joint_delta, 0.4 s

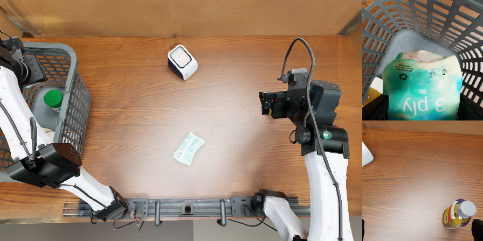R joints -10 63 63 -43 -11 -10, 328 -268 270, 75 7 -65, 8 -100 -1, 95. L joints 31 113 130 -81 -1 6, 387 476 289, 36 24 -90, 42 -91 -8, 53. Camera 29 34 896, 33 -1 -95, -2 -100 0

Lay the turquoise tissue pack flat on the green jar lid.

R500500500500500500501 L528588499501523506497
